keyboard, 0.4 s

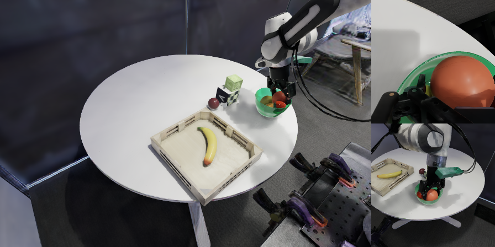R 428 532 678, 31 93 -22, 27 -31 -91, 86. Camera 597, 1 71 71, 100 -1 0

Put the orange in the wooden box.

> r1
